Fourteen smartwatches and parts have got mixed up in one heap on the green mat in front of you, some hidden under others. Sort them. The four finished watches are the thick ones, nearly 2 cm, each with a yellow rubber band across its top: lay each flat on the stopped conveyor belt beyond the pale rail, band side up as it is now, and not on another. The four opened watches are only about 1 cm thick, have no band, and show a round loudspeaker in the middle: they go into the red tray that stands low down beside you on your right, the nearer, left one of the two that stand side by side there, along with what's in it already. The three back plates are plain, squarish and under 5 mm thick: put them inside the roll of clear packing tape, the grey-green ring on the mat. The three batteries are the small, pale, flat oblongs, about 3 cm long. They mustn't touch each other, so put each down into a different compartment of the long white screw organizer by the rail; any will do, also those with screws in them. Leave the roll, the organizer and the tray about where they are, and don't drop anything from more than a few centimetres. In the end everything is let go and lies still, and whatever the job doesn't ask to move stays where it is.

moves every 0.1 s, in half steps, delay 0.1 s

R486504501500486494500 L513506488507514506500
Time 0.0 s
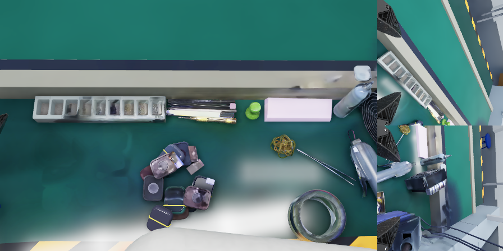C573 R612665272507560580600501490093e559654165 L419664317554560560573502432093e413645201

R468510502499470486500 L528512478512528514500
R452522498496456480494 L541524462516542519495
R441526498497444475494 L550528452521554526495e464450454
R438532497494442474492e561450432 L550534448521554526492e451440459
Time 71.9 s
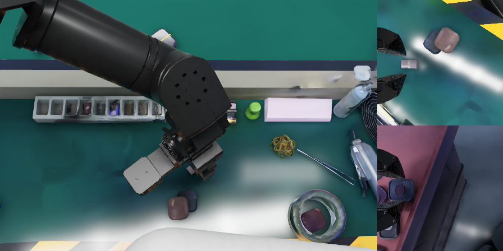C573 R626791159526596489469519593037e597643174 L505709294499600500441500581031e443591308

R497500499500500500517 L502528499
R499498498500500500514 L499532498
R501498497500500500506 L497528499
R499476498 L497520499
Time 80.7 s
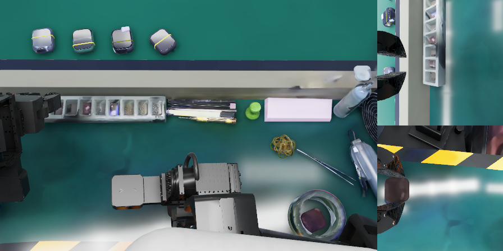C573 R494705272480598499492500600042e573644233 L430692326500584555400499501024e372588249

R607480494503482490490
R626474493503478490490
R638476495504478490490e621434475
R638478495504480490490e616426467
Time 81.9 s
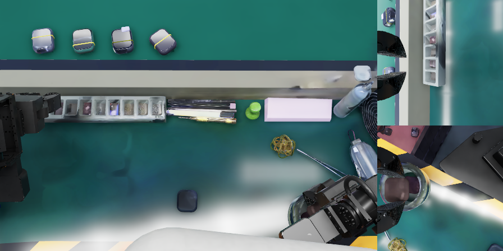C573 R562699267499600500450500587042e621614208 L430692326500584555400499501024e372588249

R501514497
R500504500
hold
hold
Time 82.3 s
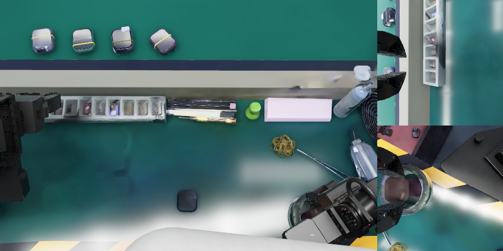C573 R564702266500600500451500587042e621614207 L430692326500584555400499501024e372588249

hold
R500512500
R500526500
R500528496
R500522496
R499510498500500500514
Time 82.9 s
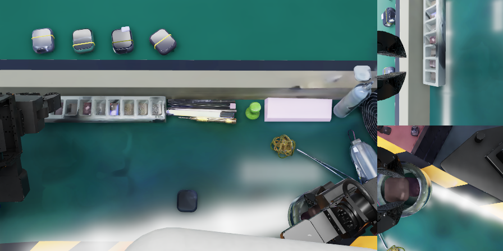C573 R564706267500600500451500587042e620615207 L430692326500584555400499501024e372588249

R499502498500500500509
R500500500502500499506
R500498500
R497478499
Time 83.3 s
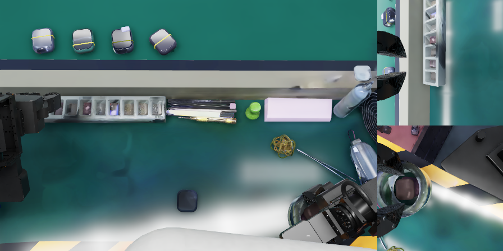C573 R565707267500600500451500587049e620616207 L430692326500584555400499501024e372588249

R499458498
R479450506500492500500
R462452509500484500500
R418470516501464502500
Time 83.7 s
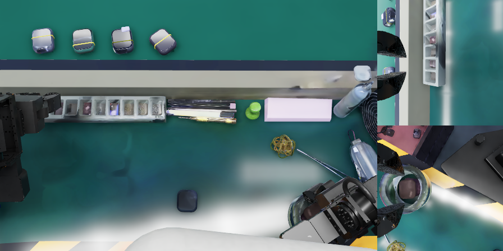C573 R562700266501600499447501585049e620615210 L430692326500584555400499501024e372588249

R390486520503450501500
R376496519503446501500
R376498519500446500500
R377504521500446500500
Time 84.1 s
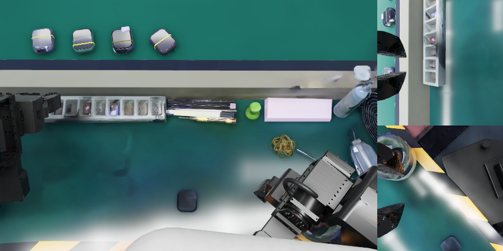C573 R539697270500600500421500561049e611619225 L430692326500584555400499501024e372588249

R378510523500446500500
R381524520499446498500
R381532520502446499500
R405534516502454499505
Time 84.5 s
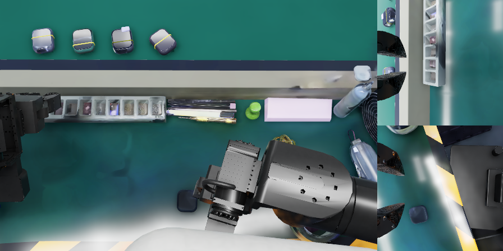C573 R513700274499600500403499525049e594622244 L430692326500584555400499501024e372588249

R428532514499464498505
R463538510499484498500
R485542506
R502528499
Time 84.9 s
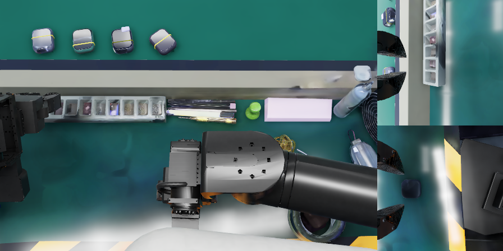C573 R500707276500600500400500505053e580622252 L430692326500584555400499501024e372588249

R499508496
hold
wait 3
R500514500
R500530500
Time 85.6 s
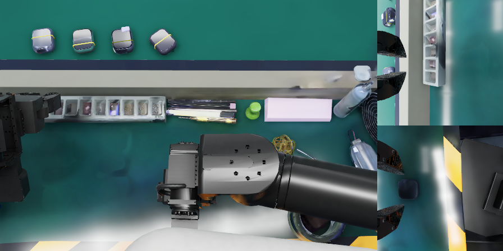C573 R500710276500600500400500505054e579623252 L430692326500584555400499501024e372588249

R503532497
R501526497
R499518498e496518489
R502512499e497520486
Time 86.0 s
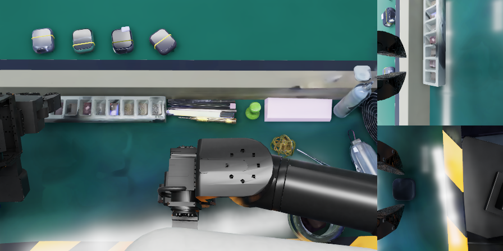C573 R500715276500600500400500504054e578625251 L430692326500584555400499501024e372588249

R499504498498502501488
R503498501500504500488
R503496501500502500478
R502498499500500500484
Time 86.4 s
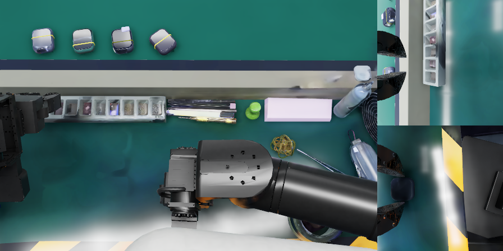C573 R500716276500600500400500505043e577627250 L430692326500584555400499501024e372588249

R502498499500500500490
R502498499500500500492
R503492501500500500492
R501486502500500500492e502506495
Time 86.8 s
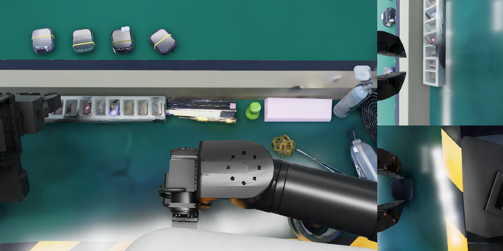C573 R500716276500600500400500505038e578628249 L430692326500584555400499501024e372588249

R499470503e505504496
R497462499
R497456499
R498456501
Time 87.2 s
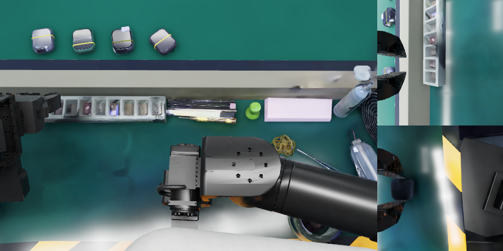C573 R501710276500600500400500505038e579627249 L430692326500584555400499501024e372588249

R499474503
R499492503
hold
hold
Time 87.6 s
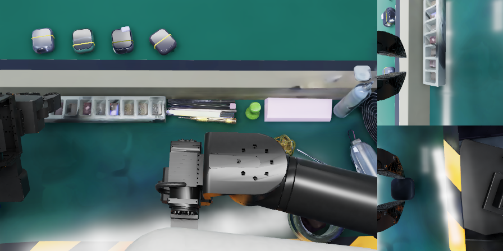C573 R500705276500600500400500505038e581626249 L430692326500584555400499501024e372588249

hold
R533494496
R563488490
R596482487
R613476485500496500490
R625478484
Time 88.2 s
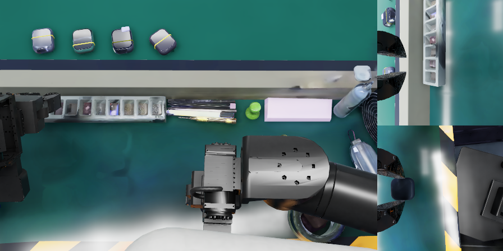C573 R515703273500600500400500504038e592623244 L430692326500584555400499501024e372588249

R623480485
R625486484500498500490
R626488486
R623494485
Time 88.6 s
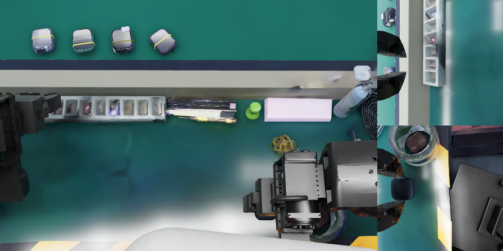C573 R541700270500600499400500502038e610614231 L430692326500584555400499501024e372588249

R621496486502500499490
R592504489
R567510495
R533516496
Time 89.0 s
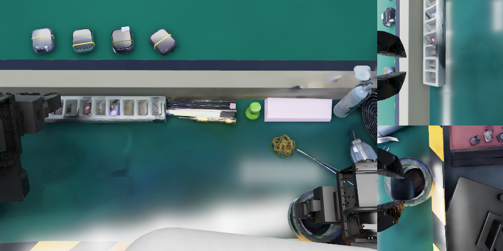C573 R562700267500600500400500502038e620607219 L430692326500584555400499501024e372588249

R515520500
R501514497
R499506498
hold
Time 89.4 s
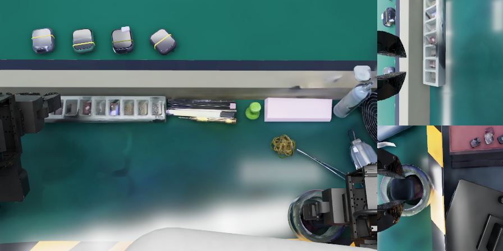C573 R565702267500600500400500502038e621607218 L430692326500584555400499501024e372588249

hold
R497514499500496500490
R497528499
R499528496
R500522496
